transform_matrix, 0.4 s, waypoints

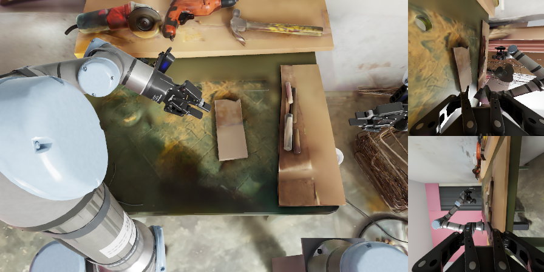R 390 -394 84, -1 100 0, 0 0 -100, 39. L 401 32 119, -25 -83 -51, -1 -52 85, 44. Camera 12 -6 839, 40 4 -92, 1 -100 -4
right matrix: 1.000 0.002 -0.013 0.390 0.013 -0.003 1.000 -0.394 0.002 -1.000 -0.003 0.084; gripper: 0.039
left matrix: 0.968 -0.011 -0.251 0.401 -0.220 -0.520 -0.825 0.032 -0.121 0.854 -0.506 0.119; gripper: 0.044

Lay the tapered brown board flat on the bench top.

done
